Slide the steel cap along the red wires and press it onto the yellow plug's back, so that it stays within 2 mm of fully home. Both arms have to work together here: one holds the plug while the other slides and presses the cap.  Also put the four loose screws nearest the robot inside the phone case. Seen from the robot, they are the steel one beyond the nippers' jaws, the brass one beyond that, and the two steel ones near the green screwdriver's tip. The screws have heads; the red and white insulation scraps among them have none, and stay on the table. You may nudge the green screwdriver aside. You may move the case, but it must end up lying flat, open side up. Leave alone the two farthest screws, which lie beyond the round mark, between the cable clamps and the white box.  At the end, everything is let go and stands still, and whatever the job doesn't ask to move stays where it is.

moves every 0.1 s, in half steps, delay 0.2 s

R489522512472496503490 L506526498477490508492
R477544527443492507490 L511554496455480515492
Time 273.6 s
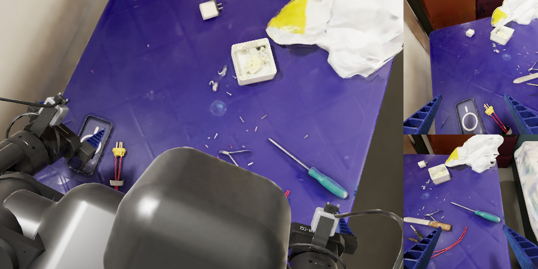C575 R559767282518559579597502476104e532704168 L437765332550557565578503437104e373685243

R471522539436488509485e574638661 L524548502453478516488
R465510535429488509490e595630711 L523550500453478516491
R464496531422486507485e595606755 L525552500452478514487
R461490528416486507489e783488805 L522554501451476517491
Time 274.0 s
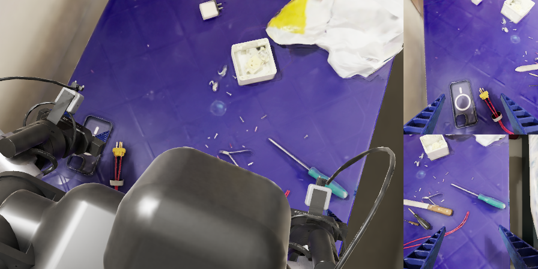C575 R554775285510584553598500481085e544719190 L439778330531584545588493453089e378699253

R461484528414484508485e803400826 L520556502451478517488
R506488506402482491490e726356822 L520556502451478517492
R535492503397488484485e611350796 L515560499450476519488
R536490518402492485489e515366755 L519558500449476517491
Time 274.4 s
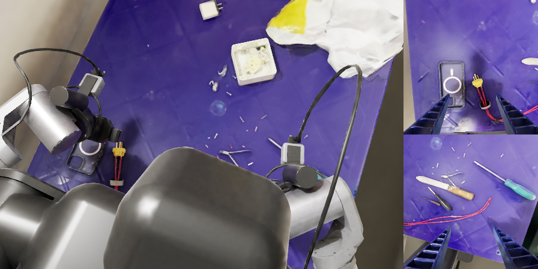C575 R539776290493598521599509493068e568723224 L442789329516597518595490470076e387711273

R529486524441500488494e487410654 L516558499447476518487
R516490516474502492500e493448572 L514560497448476520491
R511498507496500495500 L509568489465482514493
L504574482477490508500e562502538
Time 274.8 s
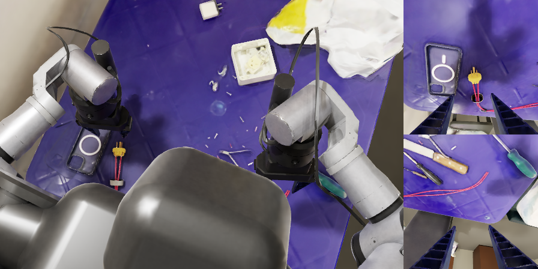C575 R543774292499596471600500496056e578704262 L445803328501597477600497492058e406719294

L499546484489496504500e530498521
Re506486506 L497510499
Re506486506
hold
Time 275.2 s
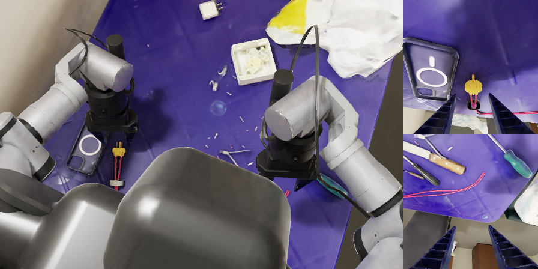C575 R543775292499596471600500496056e578702264 L446812325499595468600500497055e416719301

hold
hold
hold
hold
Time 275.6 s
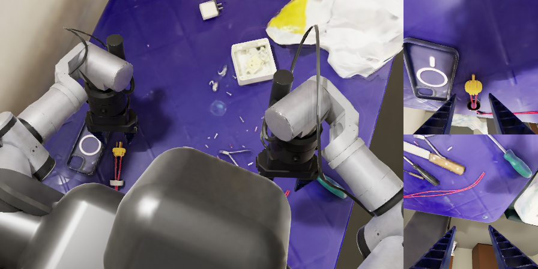C575 R543775292500596471600500497056e579701264 L446812325499595468600500497055e416719301

hold
hold
hold
R468514505511490507500 L502516493
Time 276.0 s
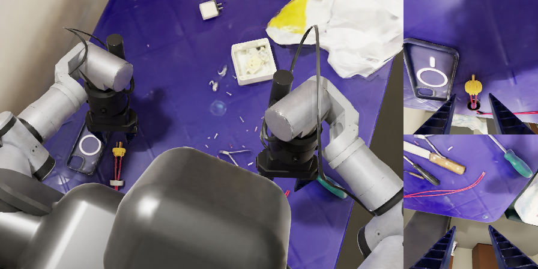C575 R543775292499596471600500497056e578701264 L446812325499595468600500497055e417720301

R436530509521480512500 L502532487
R422536506524474515500 L502534482498500501491
R422534506526474514500e498508494 L499528485498500501491
R422534506526474514500e496508495 L500514494500500500460
R427534508527472512500 L499504498501500502460
